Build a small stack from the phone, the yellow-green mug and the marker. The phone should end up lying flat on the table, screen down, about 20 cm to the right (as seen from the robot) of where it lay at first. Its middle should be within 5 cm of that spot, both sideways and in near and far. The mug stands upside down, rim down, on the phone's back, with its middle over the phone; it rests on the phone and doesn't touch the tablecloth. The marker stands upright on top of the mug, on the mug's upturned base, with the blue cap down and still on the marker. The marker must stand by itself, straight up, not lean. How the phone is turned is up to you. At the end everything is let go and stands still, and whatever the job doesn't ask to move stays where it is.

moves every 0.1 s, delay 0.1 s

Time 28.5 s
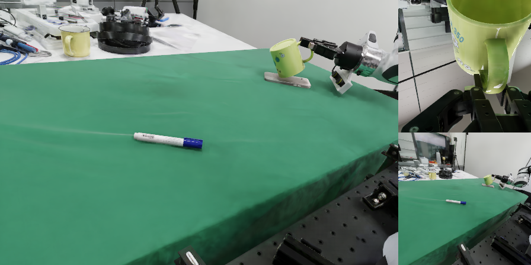C533 R585546467402490519481500402018e637497350

R521532492495498477490
R517532493495498478490
R514532493496499479490
R514533493496500480490
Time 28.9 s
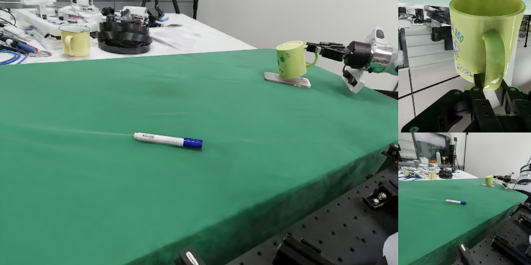C533 R590550467402503518482500402018e637491351

R514534493495500480490
R512533491496500482490
R510532491496499483490
R507530491496499486490
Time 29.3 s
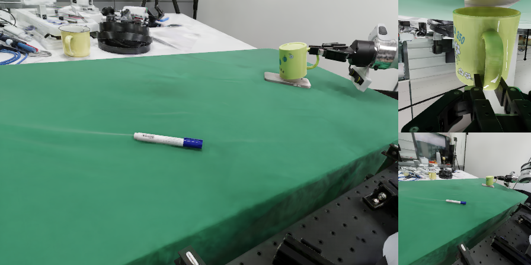C533 R593552467403512519481501402018e637488351

R505528491496499488490
R504527491496499489490
R503527491496499489490
R503526491496499490490
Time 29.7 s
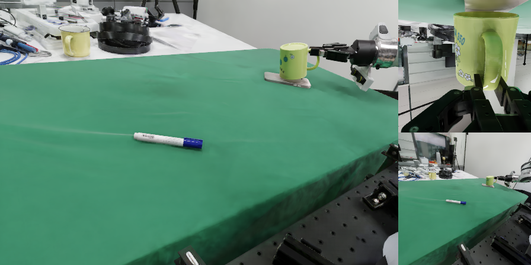C533 R594552467403515518482501402018e636487351

R503526491496499490490
R502523491497499491490
R500516493497499494490
R498507495499499497490
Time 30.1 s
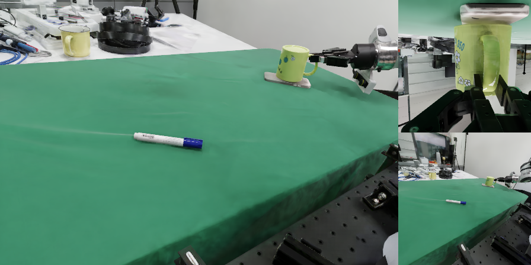C533 R595558465404523518482500402018e636485351

R498500498
R499500498
hold
hold
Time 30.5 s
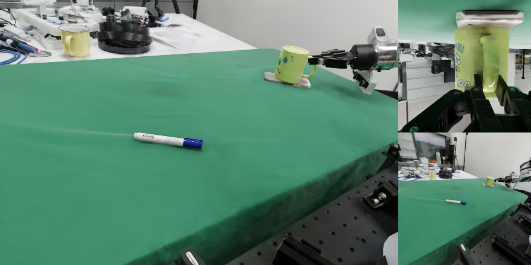C533 R595559465405525517482500402018e636484351

hold
hold
R500499500500500501525
R501499500500500501525
R501499500500500501525
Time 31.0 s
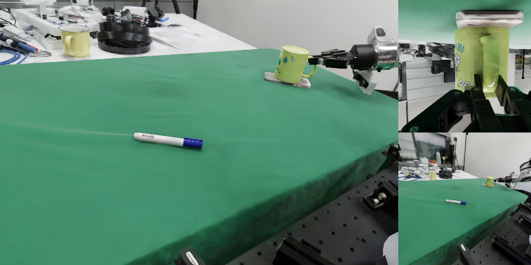C533 R595559464405526517483500402021e636484351

R501497501500501502518
R504493502501501502509
R507491502
R512486500501501501500
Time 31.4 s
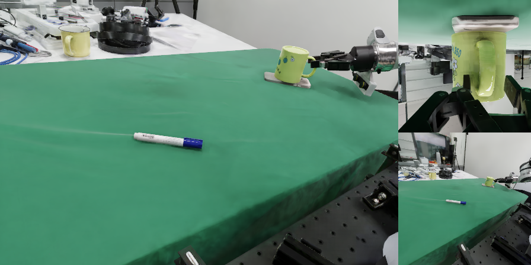C533 R595560464405526516483499401043e637484351

R517482498501501500500
R515476490500500494500
R511472483499500489500
R493472470497499478500
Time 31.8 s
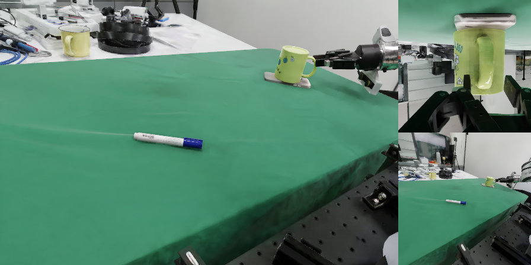C533 R598558463405527517482500402042e637480349

R478474460495499469500
R457477446494499461500
R442479433492499455500
R432483420490499453500
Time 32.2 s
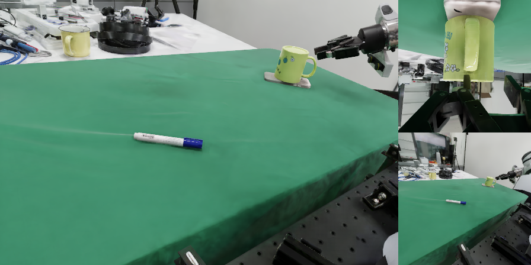C533 R594551459415550518482504402042e634458344

R425489407488499453500
R424495401489499456500
R430494406492500459500
R437491413495501464500
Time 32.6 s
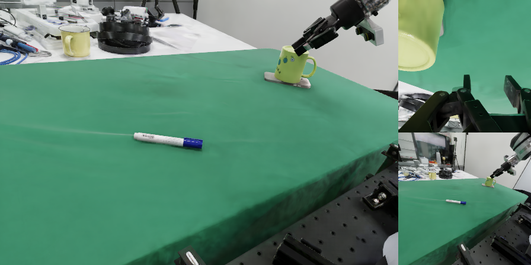C533 R569548439441580509488503401042e613428336

R440490420497502468500
R441491424498502473500
R439493428499502476500
R438496430500501479500
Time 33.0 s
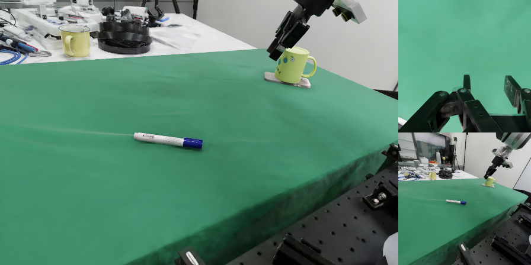C533 R548547416465594504491500400042e589413324

R436499433501501481500
R435503434501501482500
R434505436502501483500
R433509437502501482500
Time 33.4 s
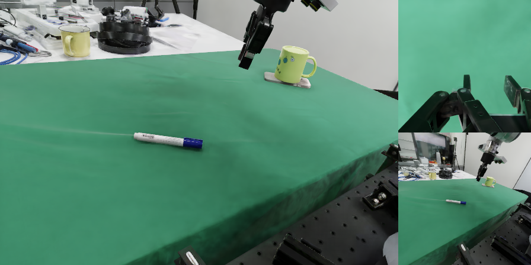C533 R527548394483599501494499400042e574408313

R431512439502501482500
R430515441501501481500
R427519440499501481500
R429518448497502483500e483523556
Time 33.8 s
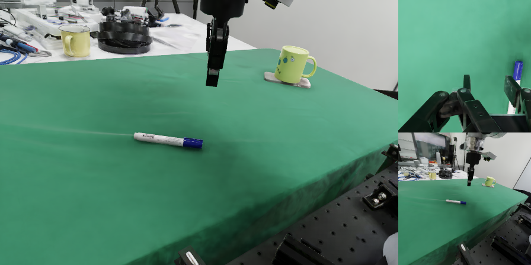C533 R511552375505600503497503400042e569409312

R434518458496503486500e476528559
R448515472496504489500
R461513483496503492500
R473509493497503495500
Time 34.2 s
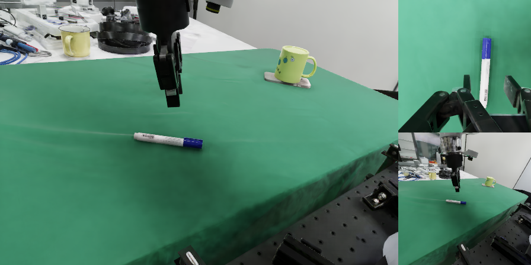C533 R496557361521598501499502400042e564413323

R481505499498503498500
R485502501499503500500
R487500501
R488498500
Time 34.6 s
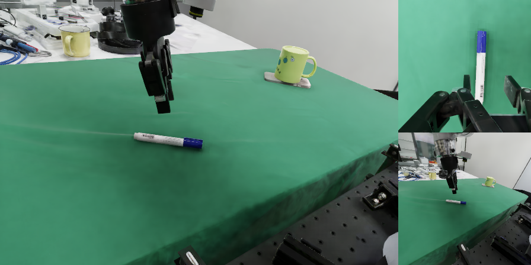C533 R493559360525597498498499400042e561417329

R488498500
R489498499
R492499498
R495500498
